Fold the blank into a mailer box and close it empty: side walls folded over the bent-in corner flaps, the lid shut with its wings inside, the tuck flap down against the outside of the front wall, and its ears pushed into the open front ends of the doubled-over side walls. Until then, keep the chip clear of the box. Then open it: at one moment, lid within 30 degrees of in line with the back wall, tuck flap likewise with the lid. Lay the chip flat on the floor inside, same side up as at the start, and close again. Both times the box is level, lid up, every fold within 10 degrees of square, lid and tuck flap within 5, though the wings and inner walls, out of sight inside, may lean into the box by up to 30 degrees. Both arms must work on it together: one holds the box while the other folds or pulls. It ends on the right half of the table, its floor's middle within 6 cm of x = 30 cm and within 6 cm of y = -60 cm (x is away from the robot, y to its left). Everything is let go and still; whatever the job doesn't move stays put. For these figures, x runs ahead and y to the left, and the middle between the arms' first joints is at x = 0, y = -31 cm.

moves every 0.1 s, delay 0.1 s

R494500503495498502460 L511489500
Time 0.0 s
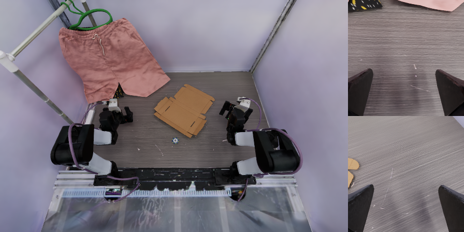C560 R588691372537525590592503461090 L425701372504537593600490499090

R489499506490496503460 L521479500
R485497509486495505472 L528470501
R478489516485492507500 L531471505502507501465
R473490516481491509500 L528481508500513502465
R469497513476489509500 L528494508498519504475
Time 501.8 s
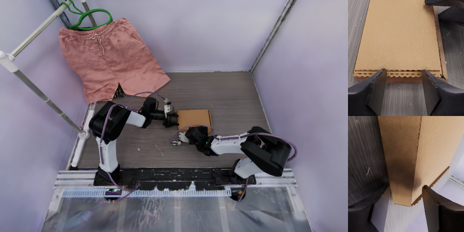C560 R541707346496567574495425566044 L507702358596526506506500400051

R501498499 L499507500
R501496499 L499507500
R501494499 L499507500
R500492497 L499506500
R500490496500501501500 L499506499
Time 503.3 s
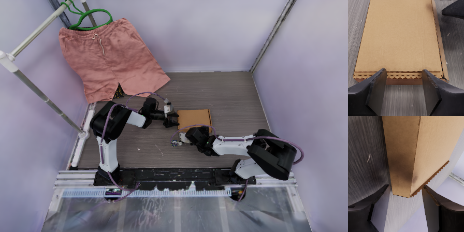C560 R542704344498568574494426567044 L507702358597525506506501400051

R497497501 L498506499
L498506499
L498506499
L498505499
L498505499
R499502501 L498505498
R498505501501500501500 L497504498
R499508500 L497504498
R500511500 L496503498
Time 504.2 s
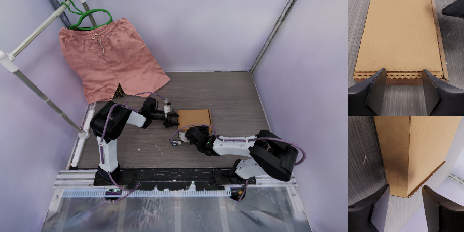C560 R541703345496566575496425566044 L507702358597525506506501400051

R502513499 L496503498
R504515498 L496503498
R506515497 L496504498
R507516496498500497500 L496504498
R509515497497500497500 L496504499
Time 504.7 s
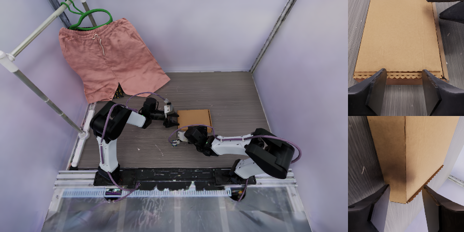C560 R539704346494565576498424565044 L507702358597525506506501400051

R509514498497500496500 L496504499
R509513499497500497500 L496503499
R508512500498499497500 L496504499
R508511501498499497500 L496504499
R508511502498499497500 L496503499
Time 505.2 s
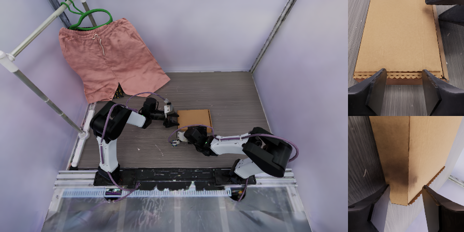C560 R539705347495565576497424565044 L507702358597525506506501400051

R508511502497499497500 L496504499
R508511502497499497500 L496503499
R507511500497499498500 L496504499
R505511499497499498500 L496504499
R504511498497499498500 L496503499
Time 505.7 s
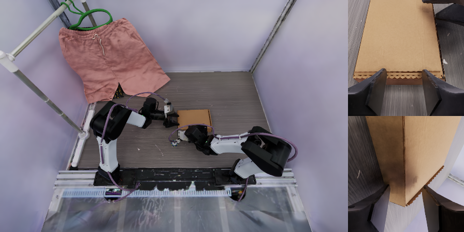C560 R540705348496565576497424565044 L507702358597525506506501400051

R505511498497499498500 L496503499
R504510498497499498500 L496503499
R504509498497499499500 L496504499
R504507498497499499500 L496504499
R503505497 L496503499
